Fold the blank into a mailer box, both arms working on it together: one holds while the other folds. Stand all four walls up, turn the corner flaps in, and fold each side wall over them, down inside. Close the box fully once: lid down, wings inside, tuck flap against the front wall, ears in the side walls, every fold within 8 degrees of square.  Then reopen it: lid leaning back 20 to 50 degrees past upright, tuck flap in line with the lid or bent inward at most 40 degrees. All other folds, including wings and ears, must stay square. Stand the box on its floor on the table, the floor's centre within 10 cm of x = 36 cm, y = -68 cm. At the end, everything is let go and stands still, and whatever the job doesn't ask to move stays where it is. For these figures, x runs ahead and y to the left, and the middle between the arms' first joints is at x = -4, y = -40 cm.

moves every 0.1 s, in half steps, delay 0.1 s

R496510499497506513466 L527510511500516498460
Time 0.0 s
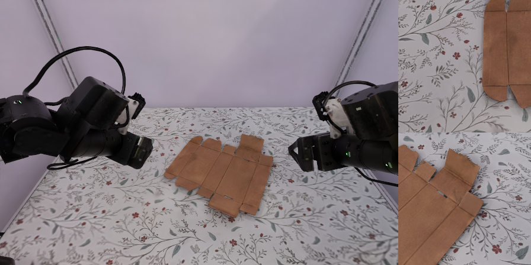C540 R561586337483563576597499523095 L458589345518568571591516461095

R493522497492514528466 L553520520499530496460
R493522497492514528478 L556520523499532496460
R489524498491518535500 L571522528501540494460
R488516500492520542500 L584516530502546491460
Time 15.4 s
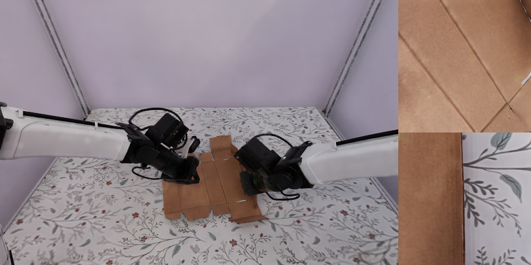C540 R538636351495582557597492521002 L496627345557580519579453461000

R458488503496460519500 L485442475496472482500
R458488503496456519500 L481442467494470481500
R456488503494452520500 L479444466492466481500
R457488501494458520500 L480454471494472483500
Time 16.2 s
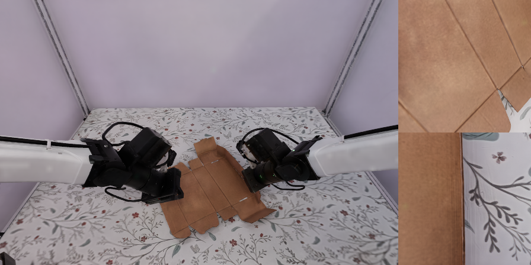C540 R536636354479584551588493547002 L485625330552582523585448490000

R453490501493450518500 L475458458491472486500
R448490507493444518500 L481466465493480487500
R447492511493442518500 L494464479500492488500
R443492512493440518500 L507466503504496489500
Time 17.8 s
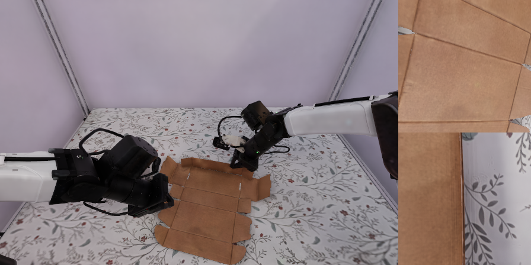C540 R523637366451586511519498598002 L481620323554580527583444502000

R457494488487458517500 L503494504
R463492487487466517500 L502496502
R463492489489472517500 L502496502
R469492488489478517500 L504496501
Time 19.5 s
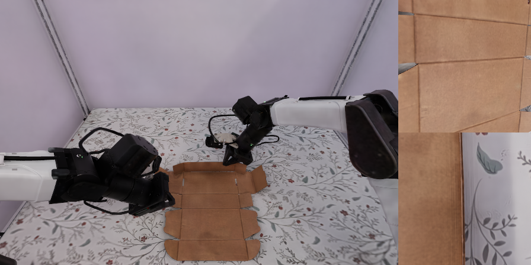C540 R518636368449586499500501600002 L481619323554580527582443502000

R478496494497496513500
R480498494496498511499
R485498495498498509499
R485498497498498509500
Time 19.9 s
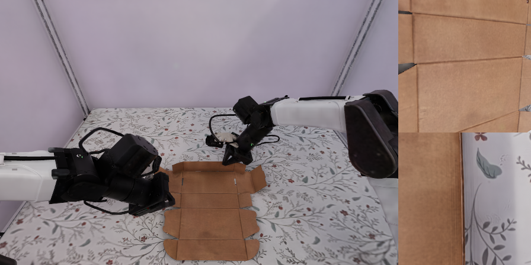C540 R518636368446584498500502600002 L481619323554580527582443502000

R489498496497498507499
R491498496497498507500
R493498495
R495498497
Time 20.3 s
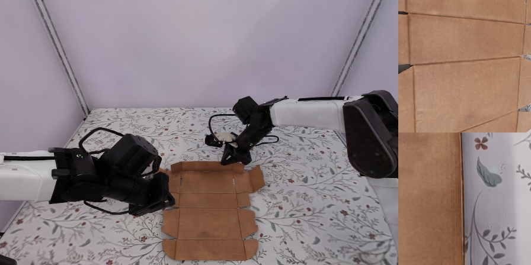C540 R516636368443582497499503600002 L481619323554580527582443502000

R499500496
hold
hold
R504500497
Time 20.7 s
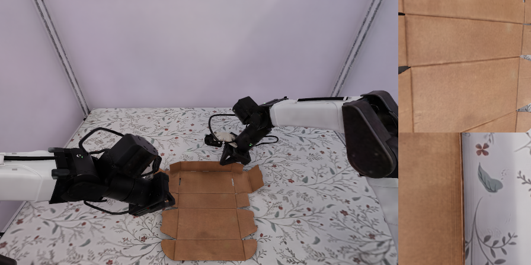C540 R516636368443582497498503600002 L481619323554579527582443502000

R503500495500502498524
R505502495497502496524
R505490493497502496537
R504474497500500498519
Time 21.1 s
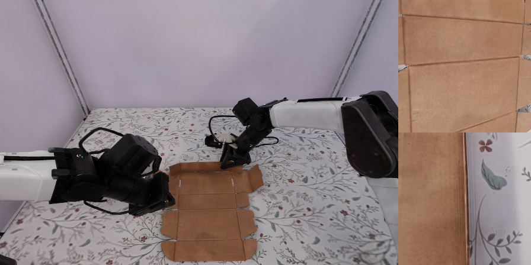C540 R516637368443582496499505600031 L481619323554579527582443502000

R504462499500502498512
R502450502
R501440506501512496500
R502434510501520494500
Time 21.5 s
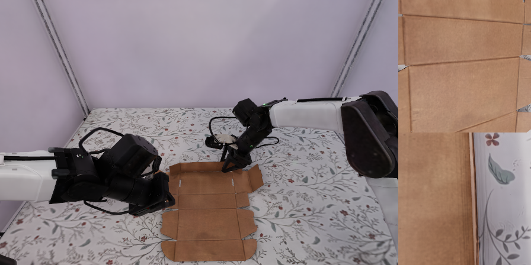C540 R517637367444583494500508600042 L481619323554579527582443502000

R504430509496532489500
R506424511497540484500
R509414514498546482500
R513410512500550482500
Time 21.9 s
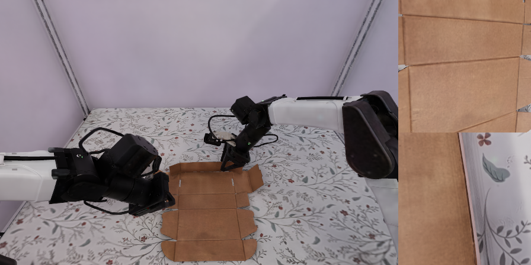C540 R516635366447585494513515598042 L481619323554579527582443502000

R518406509500550482500
R520400510503550483500
R524402507505550483500
R529408504505552483500
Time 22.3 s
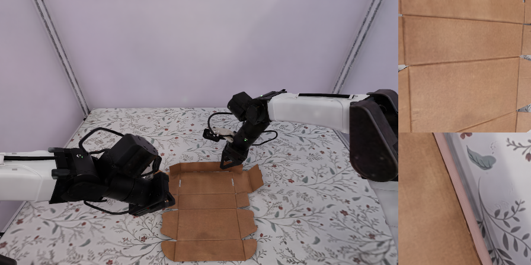C540 R517631365455589499537520591042 L481619323554579527582443502000

R534418497504552481500
R536424495505550483500
R534434497505538485500
R536444495505534485500
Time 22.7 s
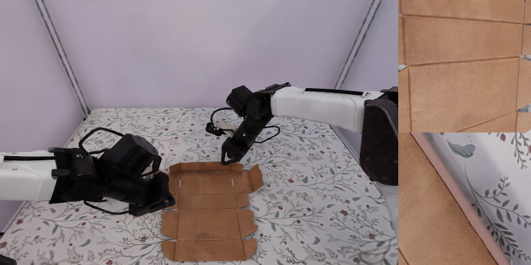C540 R519626363461592503554520582042 L481619323554579527582443502000

R536450495505532485500
R535452493505532487500
R531448494508526488500
R527444492508524490500
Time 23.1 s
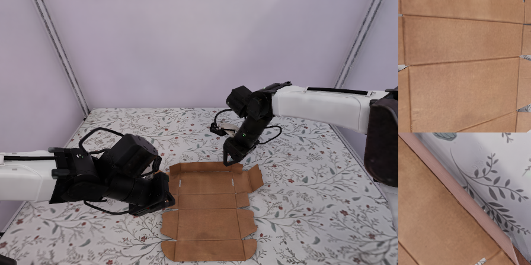C540 R522626361467594504567520572042 L481619323554579527582443502000

R525440495510522490500
R525442493508520490500
R524444495511516492500
R522448499513510493500
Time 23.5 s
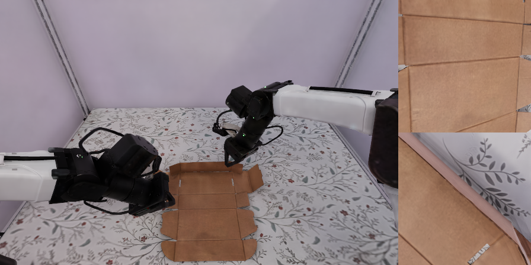C540 R522625359470595504573520566042 L481619323554579527582443502000

R521448504513506493500
R520450506513504495500
R518448507515504495500
R516448509516504497500
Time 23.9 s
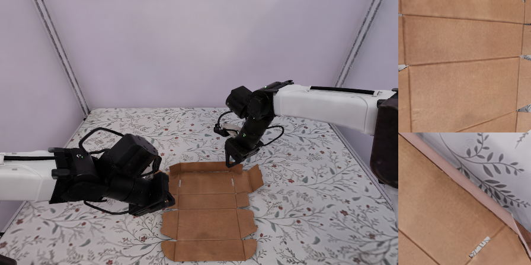C540 R523625359471596504574520564042 L481619323554580527582443502000

R514450507514502497500
R509462506512502498500
R505482505506500499500
R501498504
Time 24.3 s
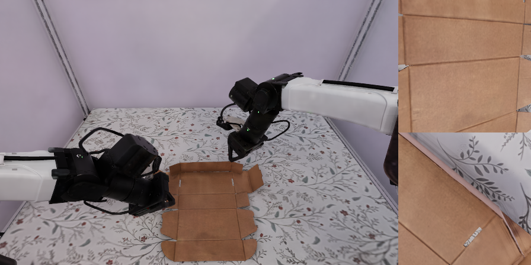C540 R525618359472595511575515564042 L481620323554580527582443502000

R498504502
R496504503
R496504503
R496504503
R496504503
R496506503
R498506502
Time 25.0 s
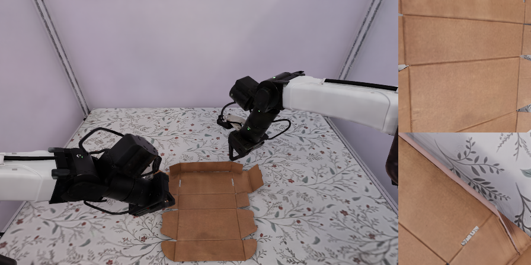C540 R525617360472595511575514564042 L481620323554580527582443502000

R500508500
R500510500
R500510500
R500510500
R500510500
R500510500
R500508500
R500506500
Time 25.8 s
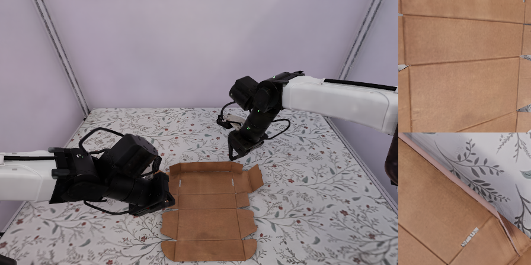C540 R525618360473596511575514564042 L481620323554580527582443502000

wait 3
L518520507503500495500
L535538513506500491500
L544564515506500491500
L543586510505502495500
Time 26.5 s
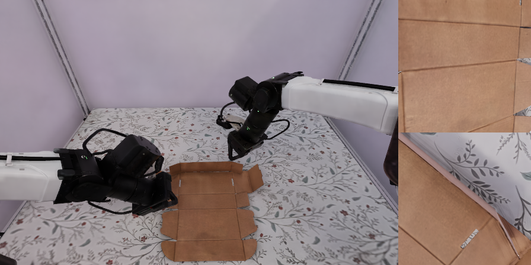C540 R525618360472595511575514565042 L485623325556578528581441501000

R502502502502500498500 L533594503
R501500506 L529592502502500498500
R501500506 L521562502
R512508530513502495500 L509540502504498499500
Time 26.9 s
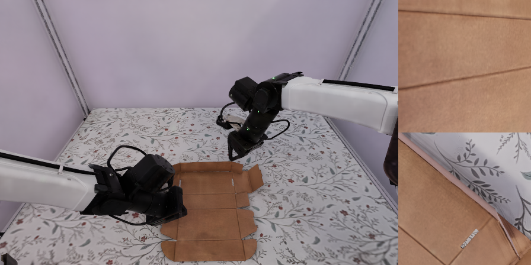C540 R525619360473596511575514565042 L489637325555580525582443501000

R526514558523504491500 L500522498504500499500
R525512554521504492500 L493516497
R521532543521506492500 L491522496
R517552533520508490500 L489526494
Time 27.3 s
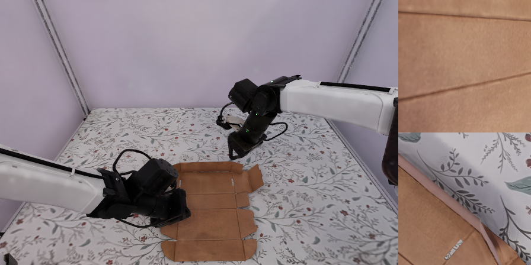C540 R526621365476595518575507566042 L490637325557578526581441501000

R514560518513506491500 L489530494
R505544513509504496500 L489530494
R498528519509504502500 L489534494
R497528515507504503500 L491534496
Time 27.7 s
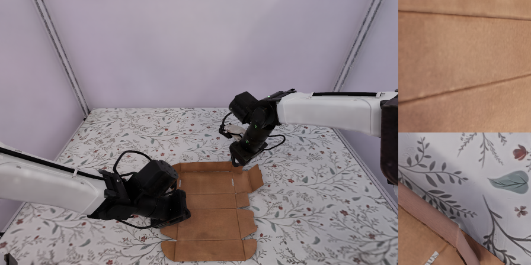C540 R529630365480596521576502565042 L490639325556578526581441501000

R500534510504506501500 L489536494
R502538510502508500500 L489538494
R501526504502520500480 L488532492
R495514497500532500480 L489526494
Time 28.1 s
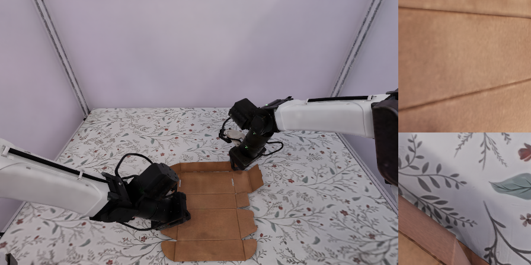C540 R529636365481596522577501564036 L490642325556579526581442501000

R492502491500540500487 L489520494
R487496488500544500500 L489518494
R490496492500548500489 L488520492
R495496495500554500489 L488520492
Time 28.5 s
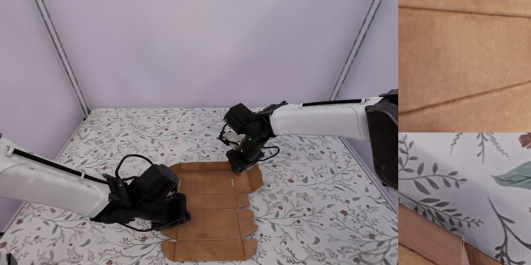C540 R527637363484596524586501551020 L490642325557578526581441501000

R498496498500556500493 L489518494
R500496500500558498500 L494510499
R496492503502558498500 L498504500
R496488503502558498500 L496504501
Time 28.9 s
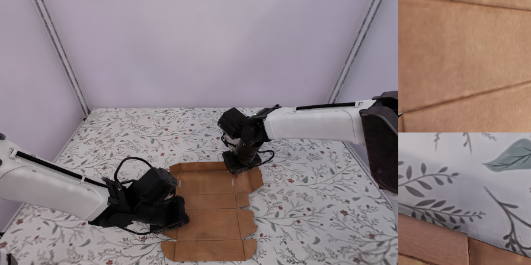C540 R526638362490596526594501533013 L489644324556579526581442500000

R495486503502556500500 L496504499
R495486503502552500500 L496504499
R499488504502536500500 L496504499
R501488504504522497500 L496504499
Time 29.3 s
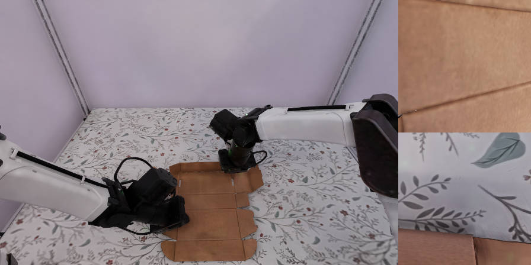C540 R523638362495596528599502510013 L489644324556578527581442500000

R505488505504512497500 L496504499
R505488505504508497500 L496504499
R503488505504508497488 L496504499
R503488505504508497488 L498504498
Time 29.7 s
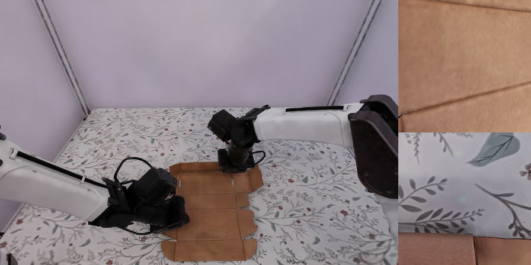C540 R523638362496596528600502507005 L489644324556578527581442500000

R503488505504506497500 L498504498
R501488504 L498504498
R501492504 L498504498
R501494504 L497504496
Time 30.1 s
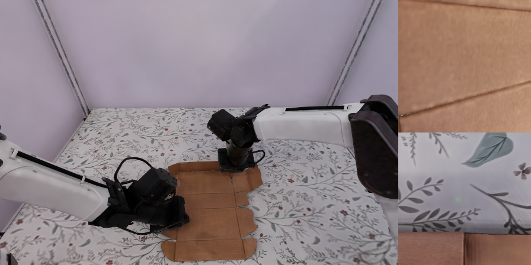C540 R524637362498596528600501505001 L489644325556578527581442500000

R501496504 L498504498
R501496504 L498504498
R501498504 L498504498
R501498504 L498502498
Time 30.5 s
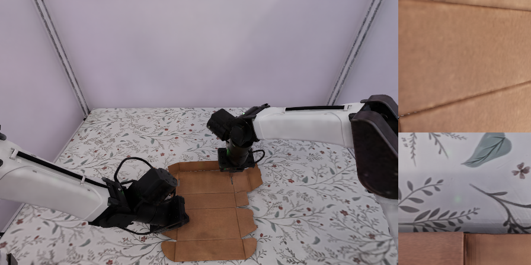C540 R524637362498596529600500505001 L489644325556578527581442500000

R501498504 L498502498
R501498504 L498502498
R501498504 L498504498
R501498504 L498504498
L498502498
L498502498
L498504498
L498502498
L498502498
L498502498
L498502498
hold
L498502498
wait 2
R500498502
R500500500498500500522
R501500496496500501522
R496472493495498507540
R494448489493498516523
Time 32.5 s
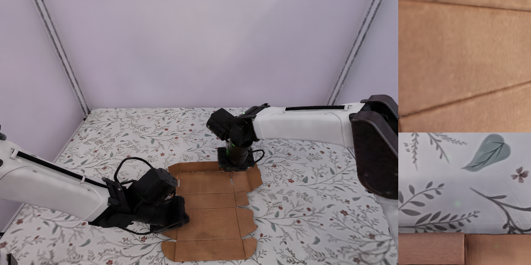C540 R523636363498595530600501505030 L489644325556578527581442500000

R493428477492496530514
R495410464491496545500
R508416441491496555500
R515434425492494559500
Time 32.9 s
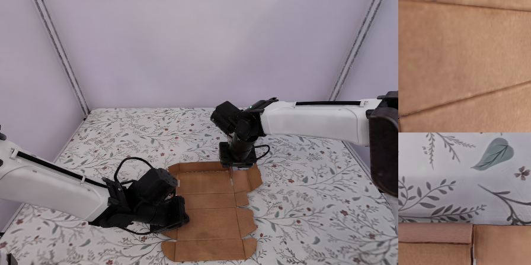C540 R523629361488595530599511505044 L489644325556578527581442500000

R517466415489494557500
R511486414487492558500
R506502421489494557500
R505510425492494559500
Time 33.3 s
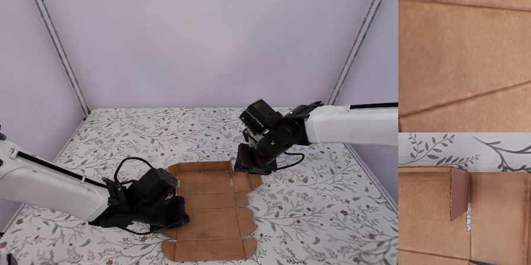C540 R531626348466590527594534505044 L489644324556578527581442500000

R497524445492496549500
R485530468494496540500
R478532484494496530500
R479524488495496524500
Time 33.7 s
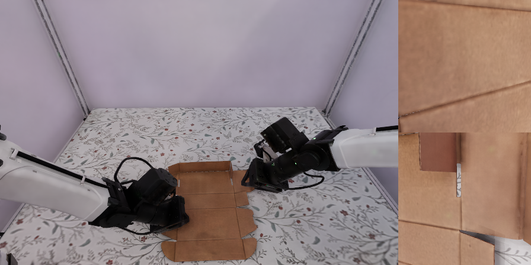C540 R533630342454585527588546504044 L489644324556578527581442500000

R489530484491496514500
R496536480487496509500
R501542477485496505500
R503538475485496505500
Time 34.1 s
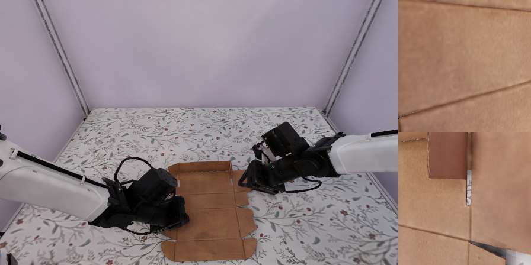C540 R531632343450582528586550505044 L489644324556578527581442500000

R503536475485496505500
R499534476487496505500
R499534476487496505500
R501536473485496505500
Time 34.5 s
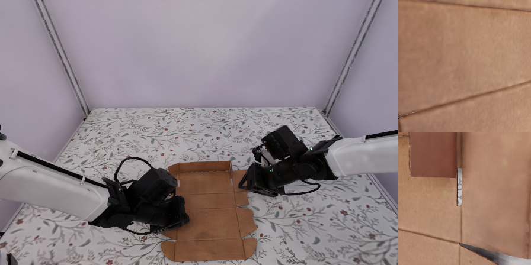C540 R532635343451582528586550505044 L489644324556578527581442500000

R500536471484496503500
R500534471484496503500
R500528471485496505500
R500524471487496505500
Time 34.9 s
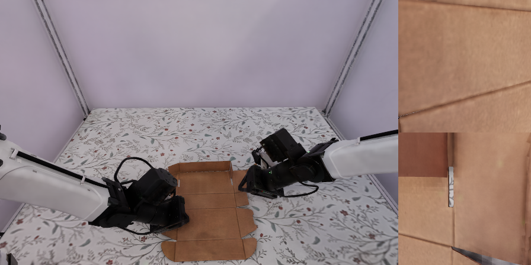C540 R532638343451583527587550504044 L489644324556578527581442500000

R500520471487496505500
R498520472487496505500
R498518472487496505500
R499518476487496505500
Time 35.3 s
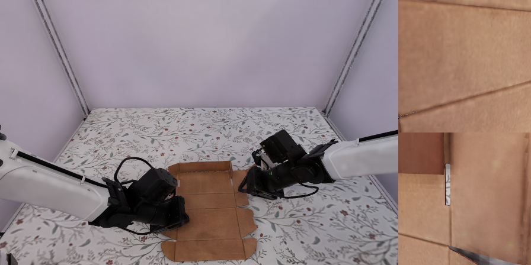C540 R532638342451583526587550504044 L489644324556578527581442500000

R498512482491498504500
R498506490495498503500
hold
hold
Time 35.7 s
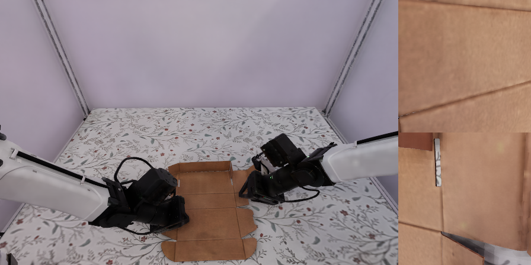C540 R532640339449583521586552503044 L489644324556578527581442500000

hold
R501498504
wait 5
R495498503
R486498503500502498500
R480498502
R474498503
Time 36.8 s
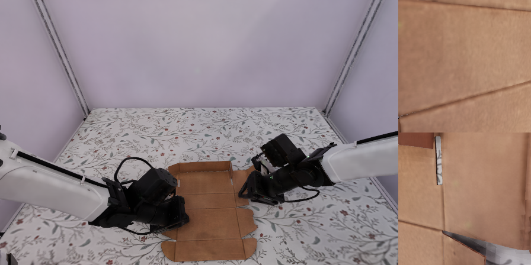C540 R531641339449583521585552501044 L489644324556578527581442500000

R472494502
R471494498
R477484497501502496500
R483474497500502492500
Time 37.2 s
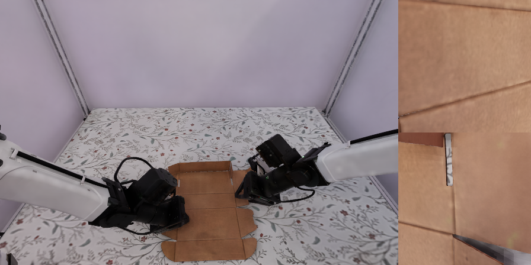C540 R529641339449583520585552501044 L489644324556578527581442500000

R490480500502502479491
R498490498501502467491
R501500496502502459493
R507512493499502455500
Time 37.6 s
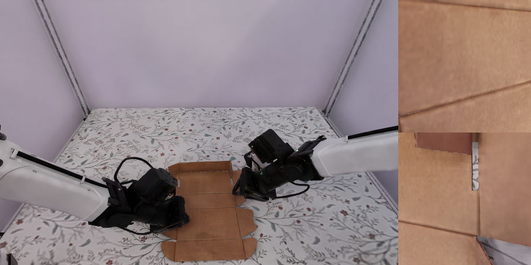C540 R525637340455587522589545502035 L489644324556578527581442500000

R514520491498504451489
R518520490500504449490
R521518492500504449493
R520516490501502447500
